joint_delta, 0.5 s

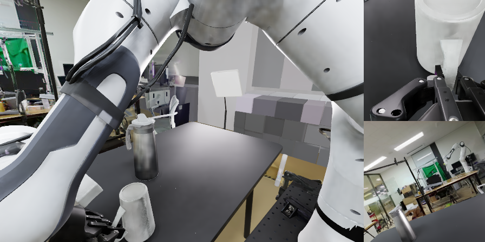R joints 26 46 34 -102 -49 94 -12, 366 328 52, 9 -71 -70, -99 -12 -1, 17. Camera 20 426 430, 71 -63 -30, -66 -75 0

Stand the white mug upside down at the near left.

R498503500496494511500527
